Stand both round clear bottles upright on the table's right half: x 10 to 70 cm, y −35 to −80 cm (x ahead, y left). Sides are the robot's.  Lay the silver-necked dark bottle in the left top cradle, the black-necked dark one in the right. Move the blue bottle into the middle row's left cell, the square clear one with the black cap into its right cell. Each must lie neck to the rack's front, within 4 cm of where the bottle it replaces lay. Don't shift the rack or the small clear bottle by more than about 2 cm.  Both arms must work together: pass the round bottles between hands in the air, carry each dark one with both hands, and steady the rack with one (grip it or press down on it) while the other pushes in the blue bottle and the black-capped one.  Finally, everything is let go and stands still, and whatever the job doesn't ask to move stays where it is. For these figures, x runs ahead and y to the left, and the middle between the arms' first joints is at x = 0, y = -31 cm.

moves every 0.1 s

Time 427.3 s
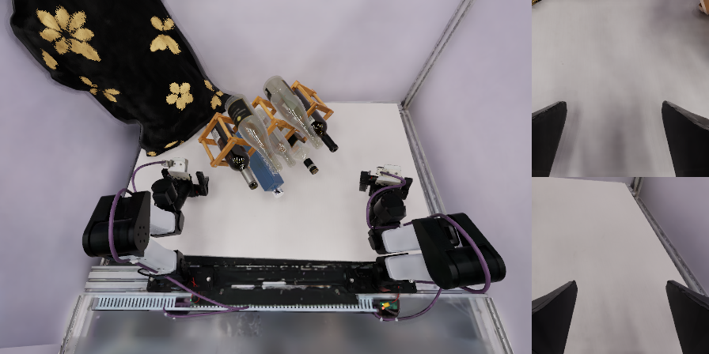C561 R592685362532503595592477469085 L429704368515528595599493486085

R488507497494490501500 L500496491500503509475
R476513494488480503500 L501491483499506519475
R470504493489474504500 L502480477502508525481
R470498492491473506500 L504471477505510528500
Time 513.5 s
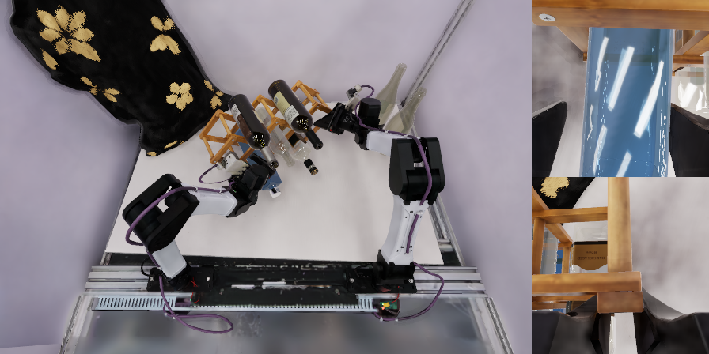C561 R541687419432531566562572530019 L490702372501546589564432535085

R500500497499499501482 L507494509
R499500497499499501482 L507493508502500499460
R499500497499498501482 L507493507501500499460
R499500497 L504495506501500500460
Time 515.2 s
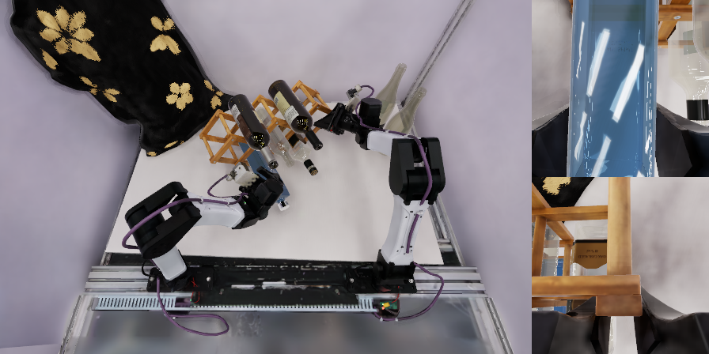C561 R541687419430531565561573531019 L498701361502544590566432532060

L506495445503502498490
L504493448503501497490
L501492449504500497490
L499491450504499496490
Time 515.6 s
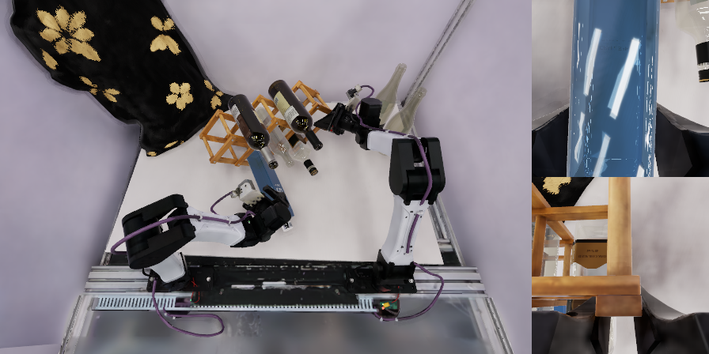C561 R541687419430531565561573531019 L503703343508545589571435526061

L495488450504499497490
L491486451505499498490
L476470461505497498490
L464451473507495497490
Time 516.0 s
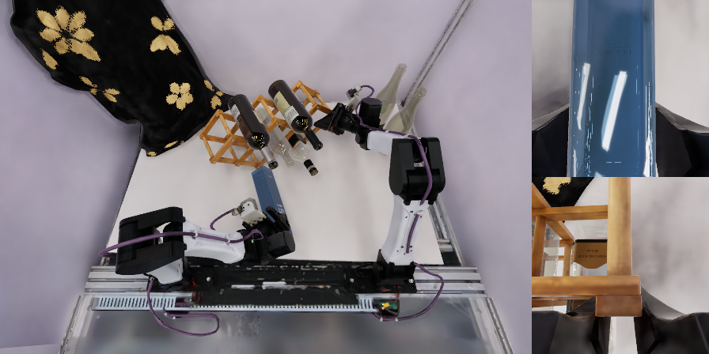C561 R541687419430531565561573531019 L502705326511550586577441524060

L456437484507493494490
L454433489509492493490
L462439492510495494490
L470443494510497495490
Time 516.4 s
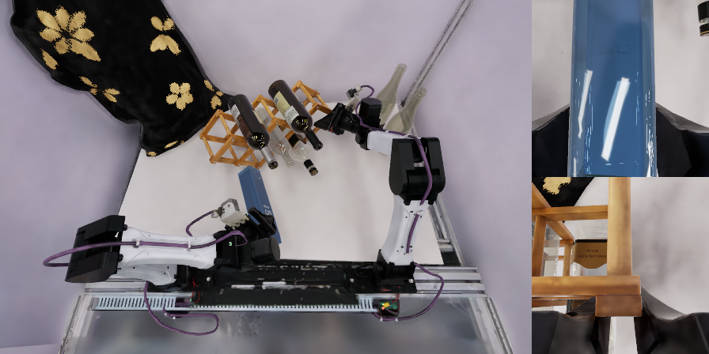C561 R541687419430531565561573531019 L491692320512551585576440526060

L481451508510496492490
L489456520511494489490
L495464522511494488490
L498472518511495490490
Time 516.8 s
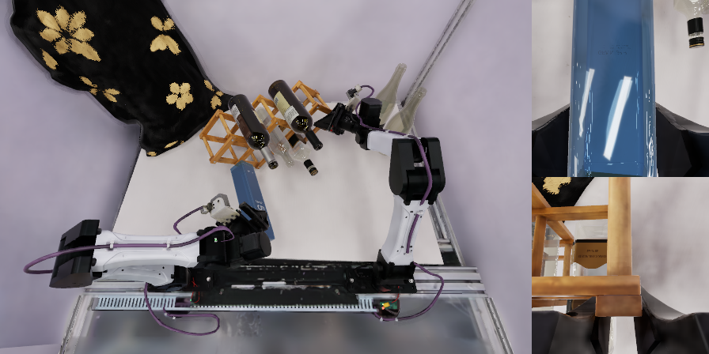C561 R541687419430531565561573531019 L487686321511550586574438526060

L502476510510497491490
L503479507509497492490
L502479507509497491490
L502478507509497491490
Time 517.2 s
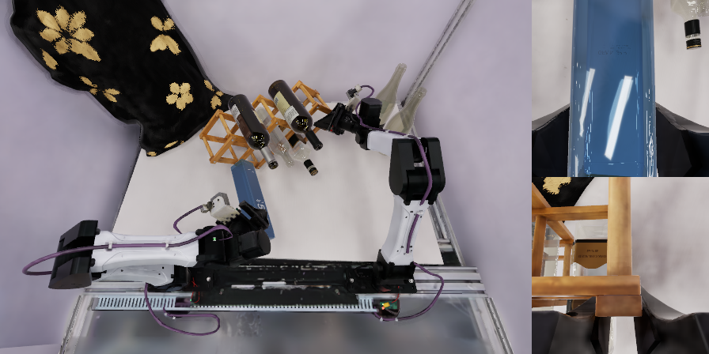C561 R541687419430531565561573531019 L487685322512549586573437525060

L501479507509496492490
L500482508508496494490
L499487507507496496490
L499492505505497498490
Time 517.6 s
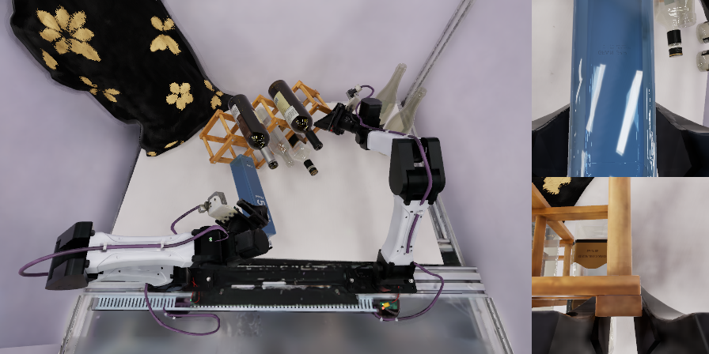C561 R541687419430531565561573531019 L488681323513544589569432523060

L499495503503498499490
L498498501
hold
L500502498
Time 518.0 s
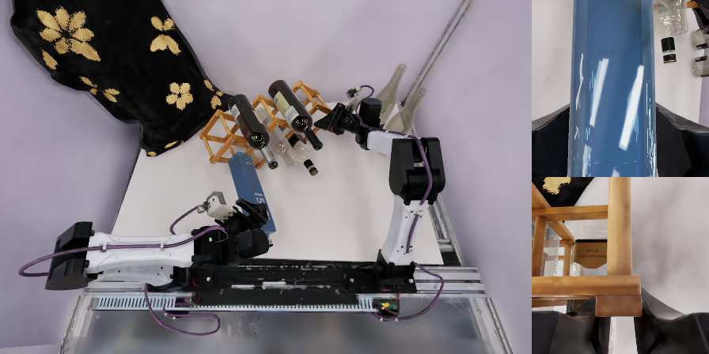C561 R541687419430531565561573531019 L488680325512540591568430522060

L500502498
L500502499
L499502499
L499502500
L499502500
L499502500
L499502499
L495500498501500502490
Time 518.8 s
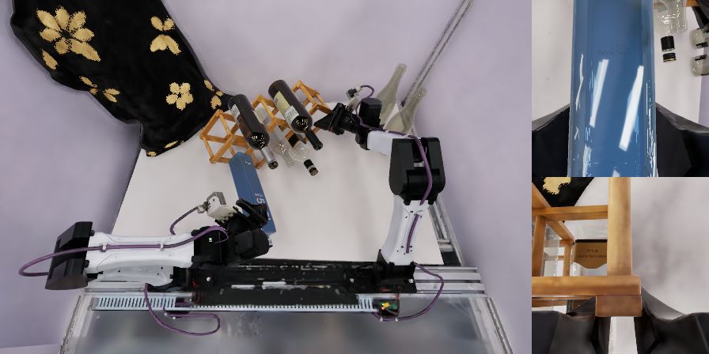C561 R541687419430531565561573531019 L488680324512540591568430522060

L491499497504499503490
L491499501504499502490
L491499506503499501490
L493499508
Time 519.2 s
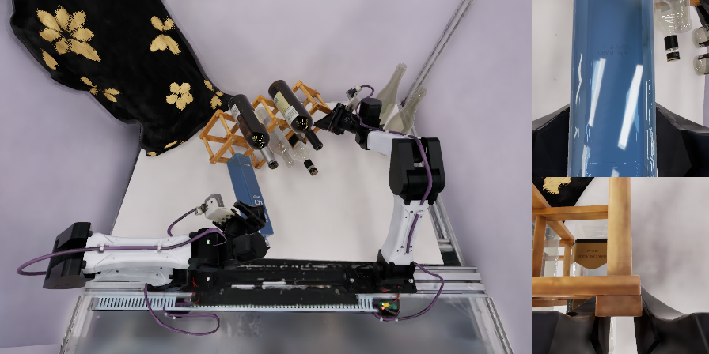C561 R541687419430531565561573531019 L485681324512540591570431521060

L497497506
L501496504
L502497503
L502497503
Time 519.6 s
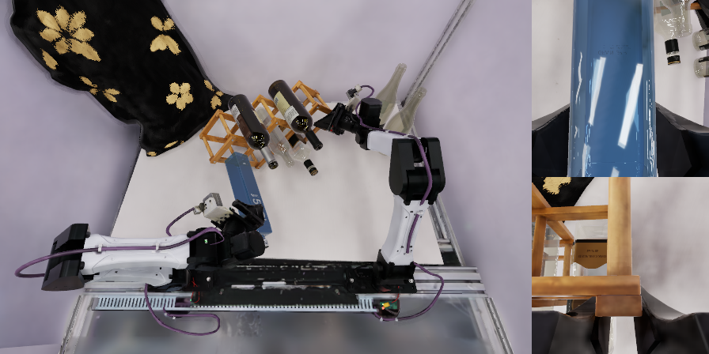C561 R541687419430531565561573531019 L485680324512539591570431521060

L502497503
L501498503
L500498502
hold
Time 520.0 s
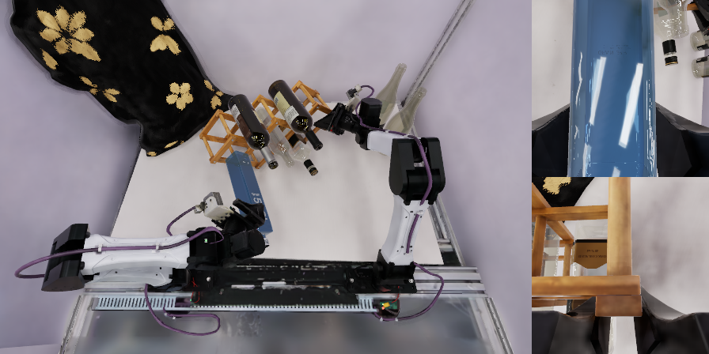C561 R541687419430531565561573531019 L485680325512539592569431520060

hold
hold
L501499503500501500490
L502498506500503501490
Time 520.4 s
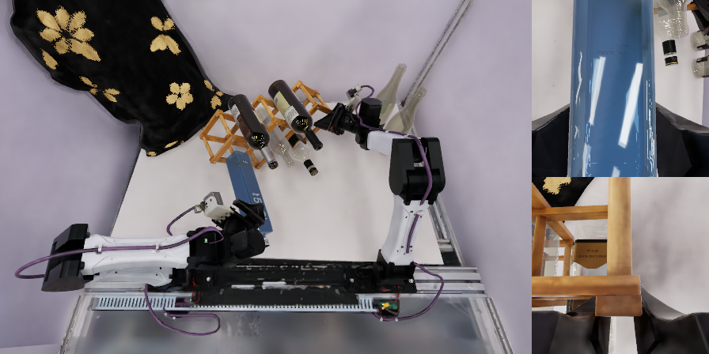C561 R541687419430531565561573531019 L485680325512538592570431520060

L501497510
L502498510499503499490
L504500509498504498490
L507502507497505498490
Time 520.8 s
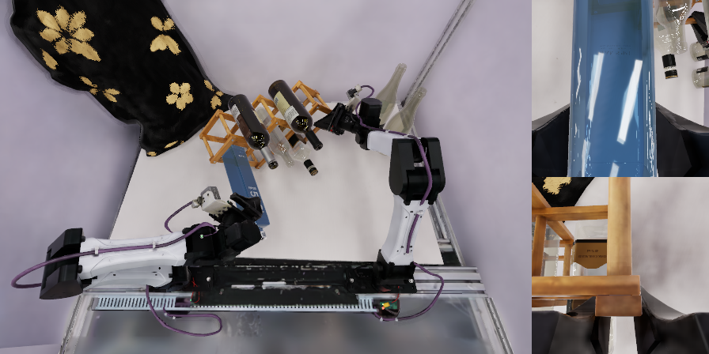C561 R541687419430531565561573531019 L483679330509536593570432520060

L507502508497506497490
L509501508497506496490
L506505507497505496490
L505509506497504496490
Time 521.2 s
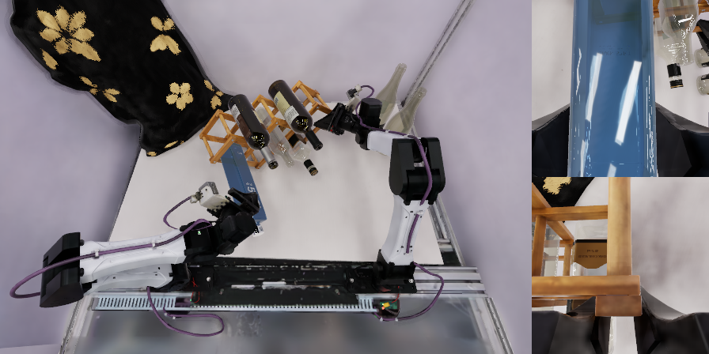C561 R541687419430531565561573531019 L480680334507536593571433521060

L508508502497504496490
L511504499496505495490
L511504496496505496490
L511504496496506497490
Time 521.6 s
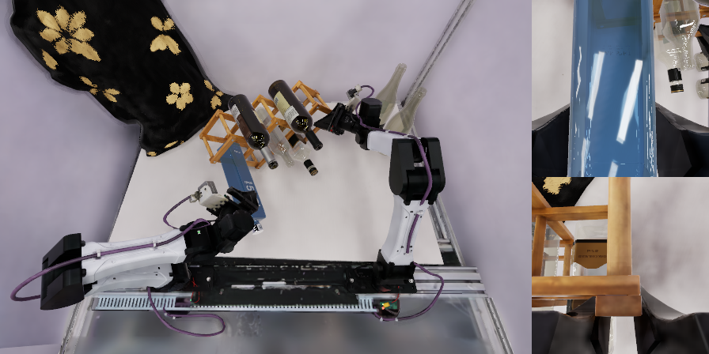C561 R541687419430531565561573531019 L480680335506535593570432521060

L511505496496506497490
L511505496496506497490
L511504495496506497490
L510504495496505497490
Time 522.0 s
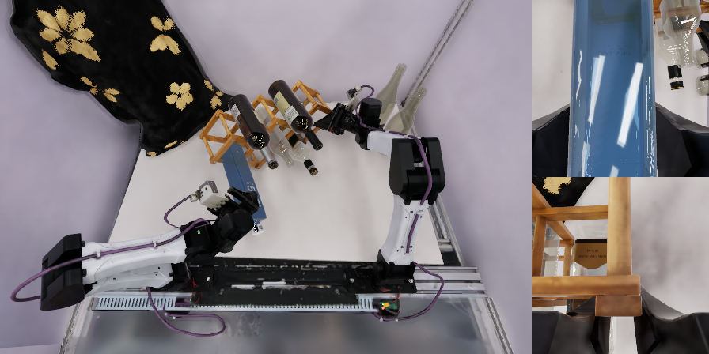C561 R541687419430531565561573531019 L480681335508536593570432521060

L508502496497504498490
L506501498498502498490
L503500499
L502499500
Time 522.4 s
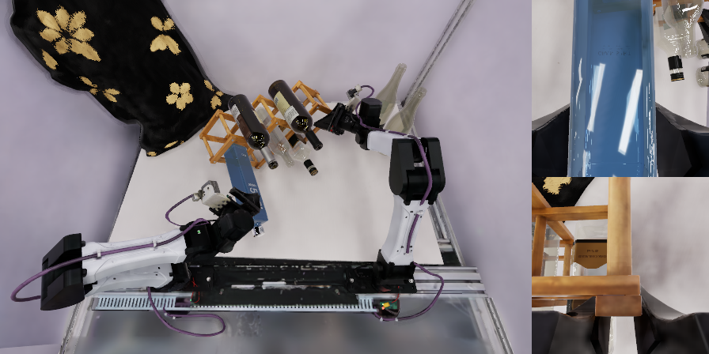C561 R541687419430531565561573531019 L482682334512539591570431520060

L501498501
L501498501
L501497501
L500497501
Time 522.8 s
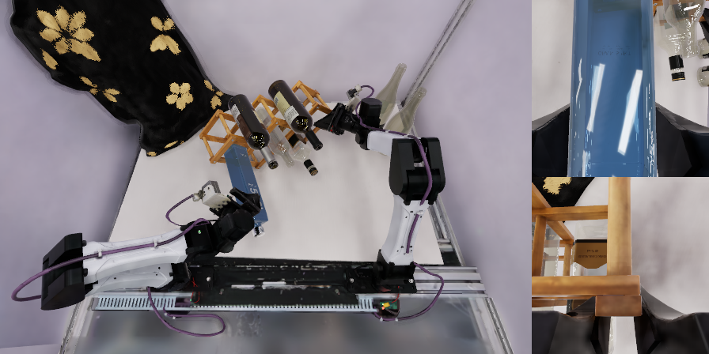C561 R541687419430531565561573531019 L482682334512539591570431521060

L500497501
L500497501
L500497501
L500497501
L502495508501497499490
L504492515501494498490
L505491522501491498490
L504491527502490498490
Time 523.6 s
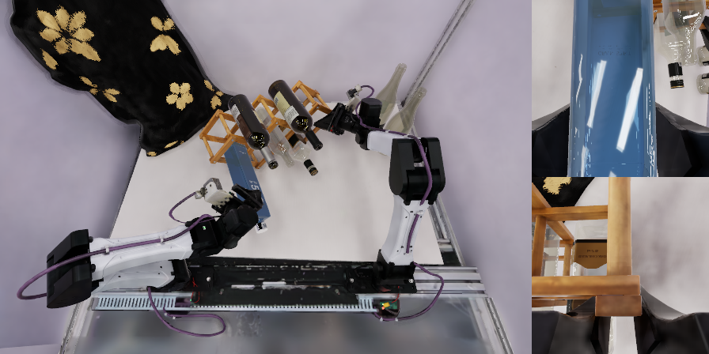C561 R541687419430531565561573531019 L483682337507540591568431524060

L503491528502491499490
L502491529502492499490
L501491529502495500490
L500491528
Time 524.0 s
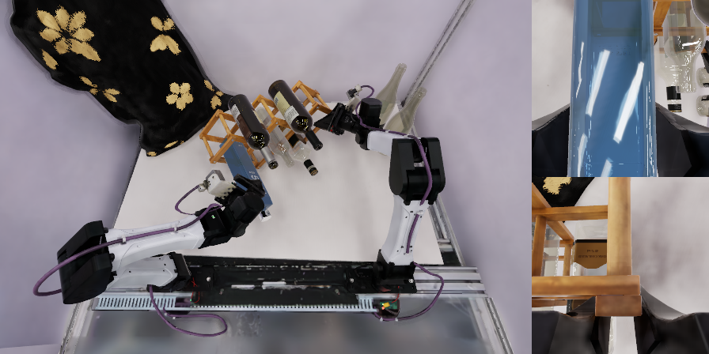C561 R541687419430531565561573531019 L483682346499540592566431531060

L498492525
L498492523501503500490
L497492523501504500490
L497493523501505500490
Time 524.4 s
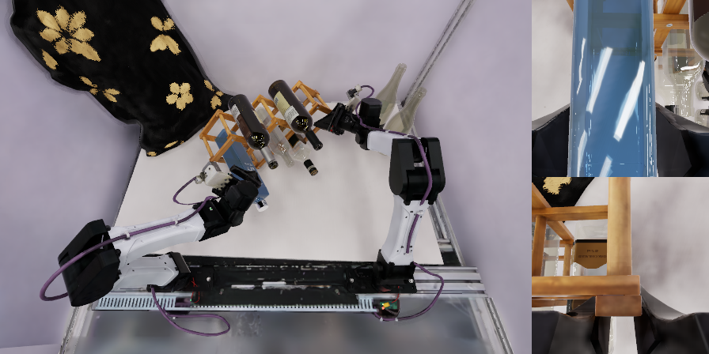C561 R541687419430531565561573531019 L480681353497539592564430532060

L498493523501505501490
L498494523501506501490
L499495522500506500490
L498496523499506499490
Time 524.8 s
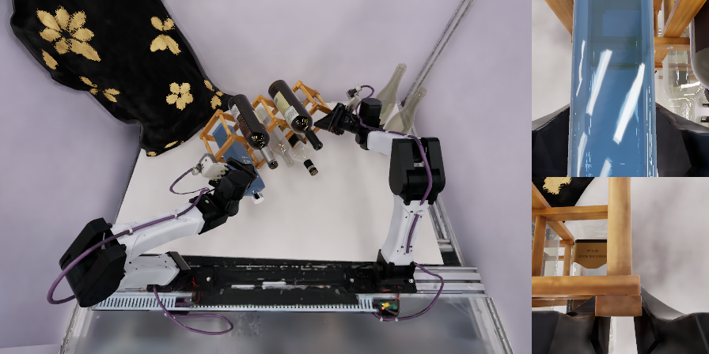C561 R541687419430531565561573531019 L477681359497540592564431532060

L498498523498505498490
L498500522497505498490
L494502522497503499490
L490503522497500500490
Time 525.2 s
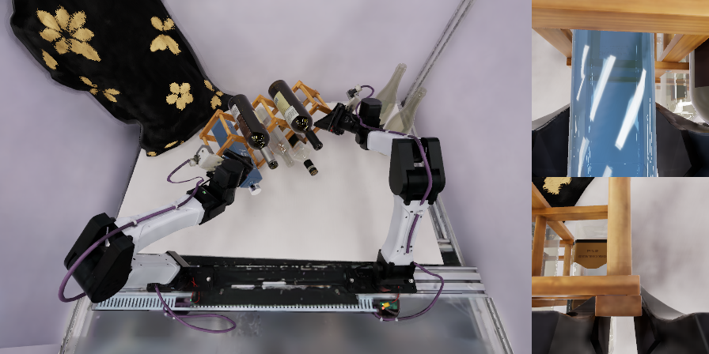C561 R541687419430531565561573531019 L475681366498542591562429534060

L492503516
L495504509
L497504503498502502490
L498505501498502502490
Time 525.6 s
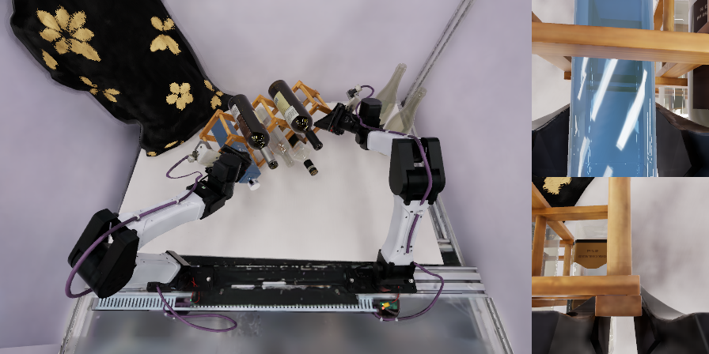C561 R541687419430531565561573531019 L474681369497542591561429535060

L498505500498502502490
L498505500498502502490
L498504500498502502490
L498504500498502502490
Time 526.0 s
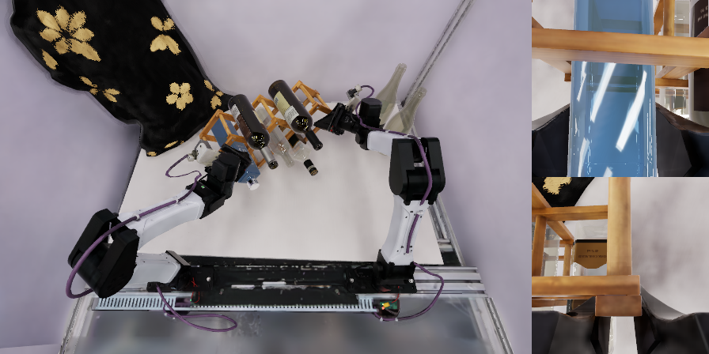C561 R541687419430531565561573531019 L473681370498542591561429535060

L499504499
L500504498
L500504498
L500504498
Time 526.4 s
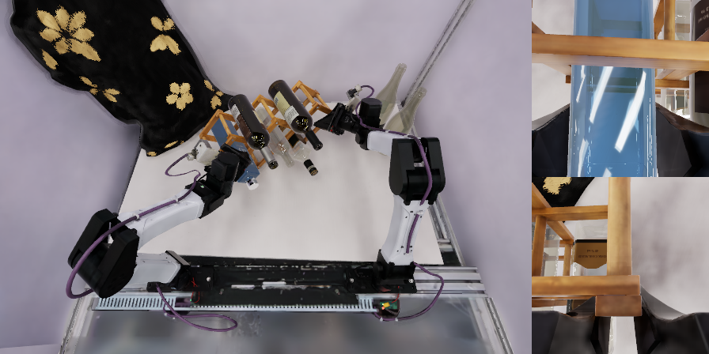C561 R541687419430531565561573531019 L473681370498543590562430534060

L500504498
L500504498
L500503498
L500503498
R500500500500500500537 L500503498498500500526
R500500500500500500537 L500503498499500500526
R500500500500500500534 L500503498499500500525
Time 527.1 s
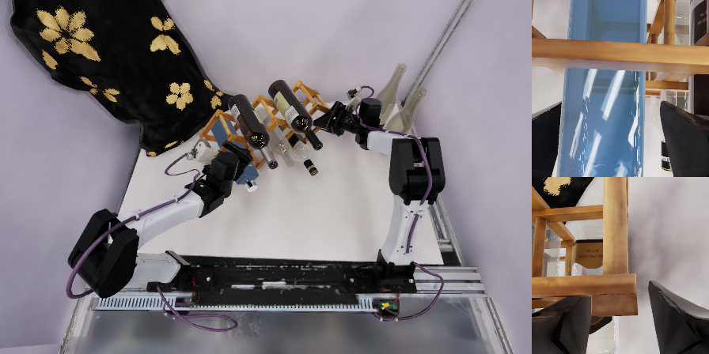C561 R541687418430531565560575528053 L472680370498543590562430535083

R501500501503500498500 L502504497
R501499501504499498500 L502504497
R501499502504499498500 L502504497
R501497502504499498500 L501504497
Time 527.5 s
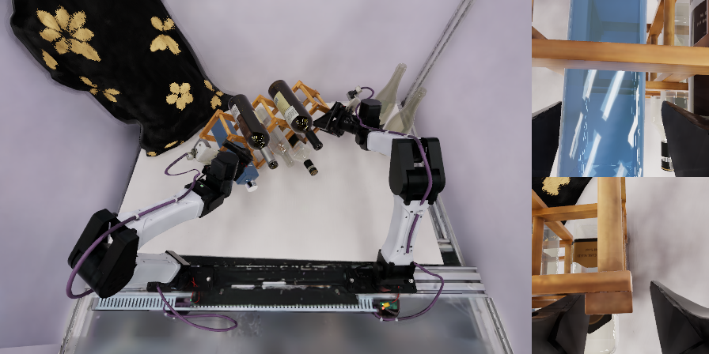C561 R541688418431532565560575527055 L472680370498543590562430535084

R504495497504498498500 L495503483495501502500
R508493492504498498500 L489502469492501504500
R514489484504498499500 L486490453490507502500
R519483479504498499500 L486480442490514500500
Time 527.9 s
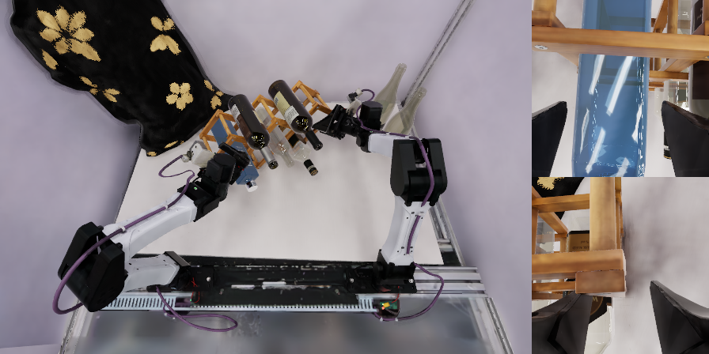C561 R542690416431533564561574527055 L470678365498546589563432537084

R521477473506500500500 L478482456489521496500
R518476470508500500500 L473491473488526495500
R507482464508501500530 L460504504487523497471
R498486464508501500530 L459506522488522498471
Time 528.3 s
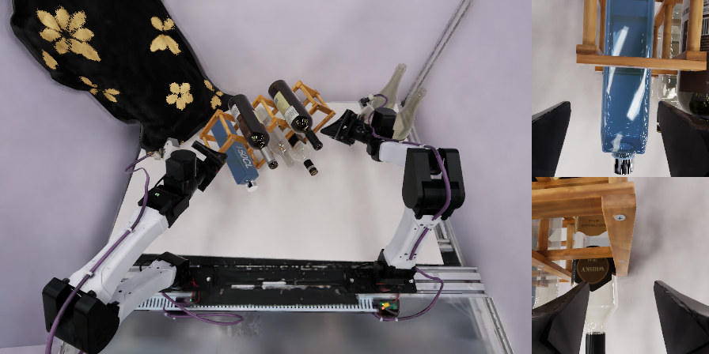C561 R549685405433532567562573528073 L455670360511552585560429536068

R491491464508502500523 L468501534492520498478
R488493467508503500500 L473496541497516497500
R483494468507504501500 L491501534500513498500
R479494468507504501500 L502501529504509499500
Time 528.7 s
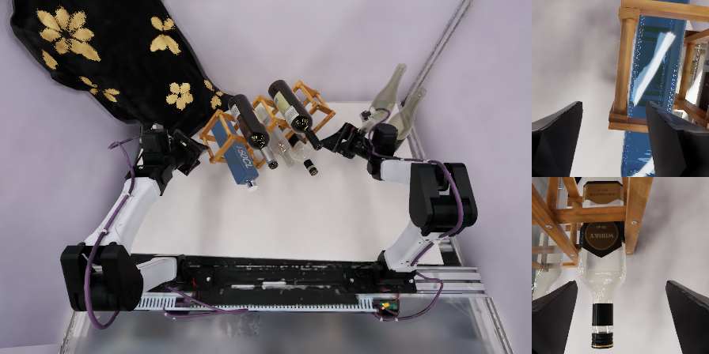C561 R548686394435530570564571529085 L443673370516560579560431540056

R475497475506504502500 L511502526506507500500
R473499483505504502500 L511501527507506500500
R474501497503502502500 L512503527506505500500
R477504505501501502500 L514504526505506500500
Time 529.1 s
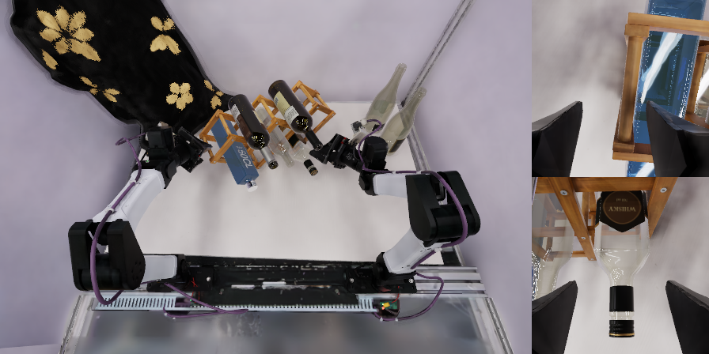C561 R539687385435527571564570532085 L444679377518561577561432541056

R486501508 L513498519505505500500
R492503508 L510492514506505500500
R495502508 L508487510507504500500
R495500507 L507487509507504500500
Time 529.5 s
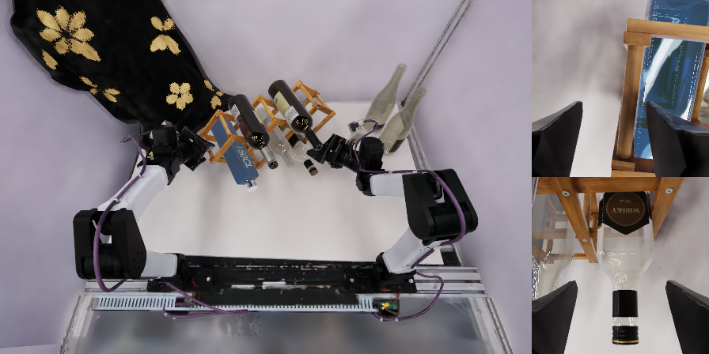C561 R537687385436527572564570531085 L445681379519561577561432540056

R495500507 L507488508506504500500
R495500505 L507489507506504500500
R497497505 L506490506505504500500
R499496503 L505494503503503500500
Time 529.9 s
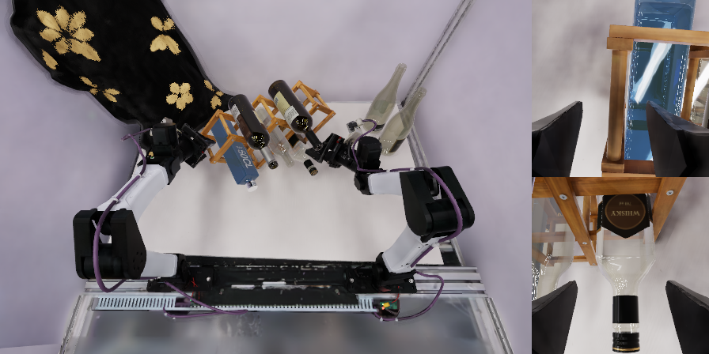C561 R536688386436527572564571531085 L446678381520558579562430536056

R500498501 L503497501
R500500500 L502500500
hold
L500502499
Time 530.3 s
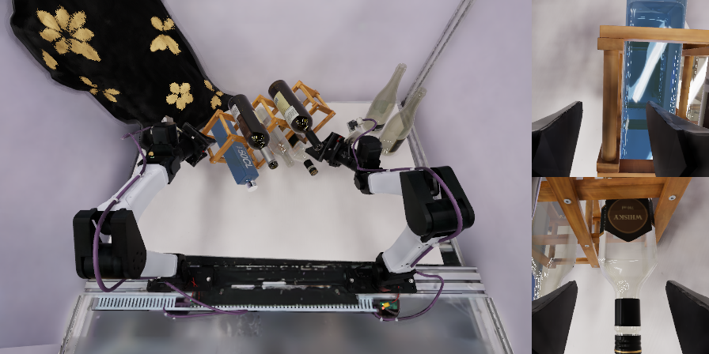C561 R536687387436526572563571531085 L446677381521557579562430534056

L500502499
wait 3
R492506507501501500500 L499502499
R485511515502502500500 L498503499
R476518520 L498503499
R472520521502501500500 L498502499
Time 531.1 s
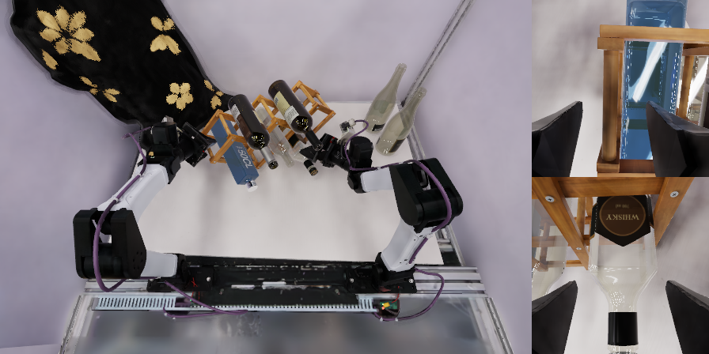C561 R531693390435528571564571531085 L446678381521557579562430534056

R478514518 L498503499
R484508514502501501500 L498503499
R491501510 L498502499500500500460
R494498508 L498503499500500500460
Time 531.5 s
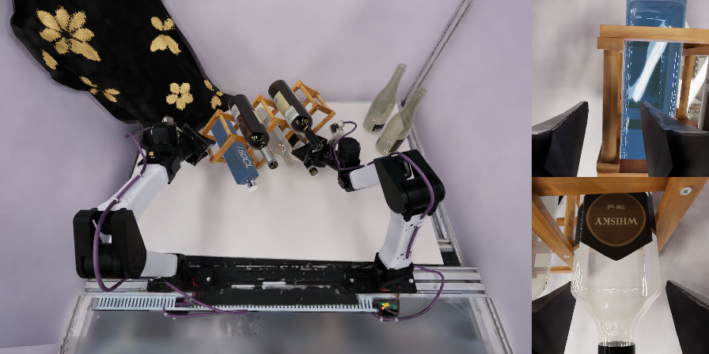C561 R525698393435528571564571531085 L446678381521557579562430534032

R496497506 L499503499500500500460
R498497504 L500502499500500500482
R499497503501500500460 L501500499500500499487
R500496502501500500460 L500500500500499499488
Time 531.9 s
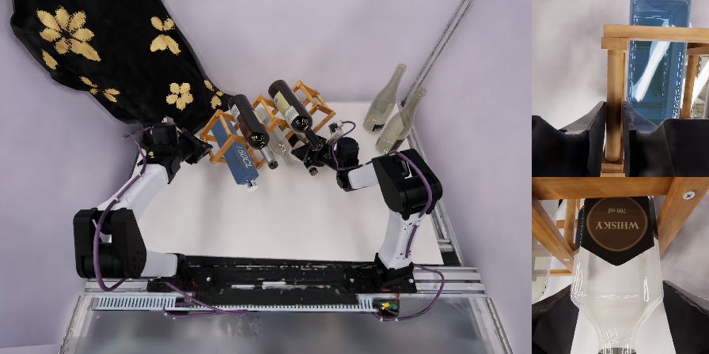C561 R524698394435527571564571531070 L446678381521558579563430534013

R500496502501500500460 L500500500500499499488
R502498502501501500460 L500500500500500499488
R502498502501501500460
R502498502501501500460
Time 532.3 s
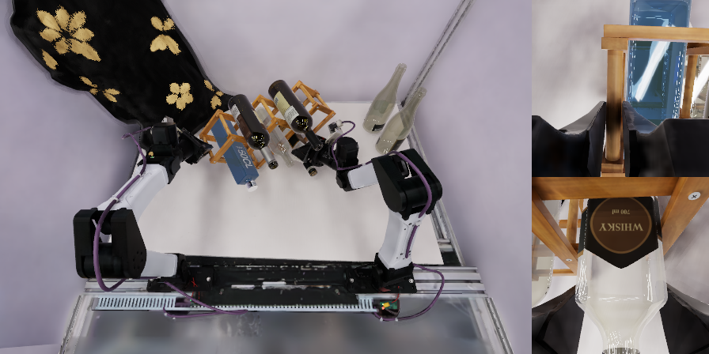C561 R524698393435527571563571531065 L446678381521558579563430534013

R502498502
R502498502
R505496494
R509494486502500500490
R514494475
R517494465500500499490
R520493457499499499490
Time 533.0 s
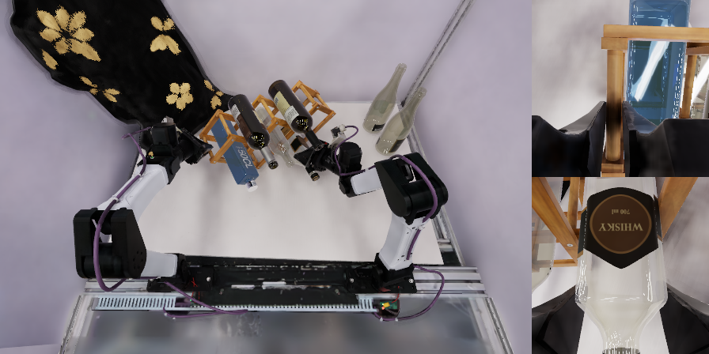C561 R526698389436527572564571530065 L446678381522557579563430534013

R522492455498498499490
R523491452498498499490
R524489452498498499490
R523488451499498499490
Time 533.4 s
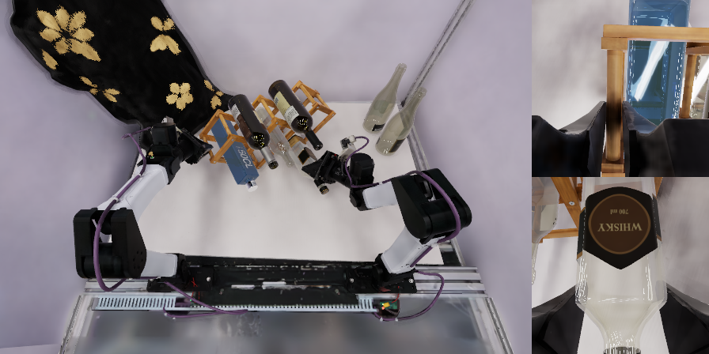C561 R533697373436532570565572526065 L446678381522557579563430534013

R523488451499498499490
R522487450500496499490
R520486449500495500490
R525474466505493502490
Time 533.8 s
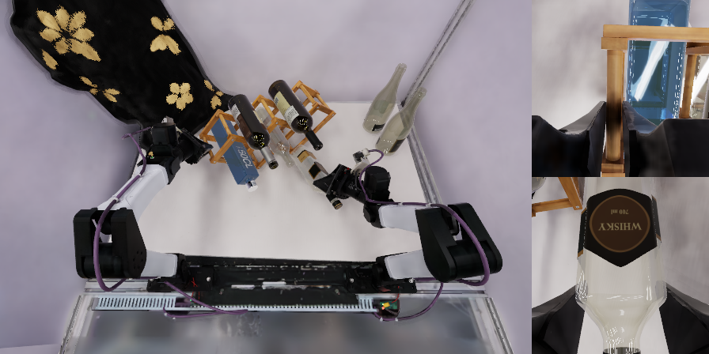C561 R542698359439540569568571518065 L446678381522557579563430534013

R524456481511489506490
R528441503517487507490
R531434515521488507490
R526433524522488505490
